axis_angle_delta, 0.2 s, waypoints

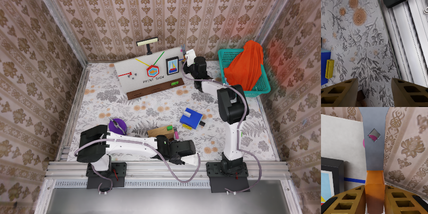R 593 -126 173, 92 30 -25, 34 -92 18, 18. L 64 -89 92, 21 -44 -87, -90 26 -35, 38. Camera -165 4 949, 49 2 -87, 0 -100 -3

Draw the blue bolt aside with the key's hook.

right position: 0.1 0.2 0.0; rotation: -0.41 -0.67 -0.62 0.4; gripper: 0.4
left position: 0.0 0.0 0.0; gripper: 3.8
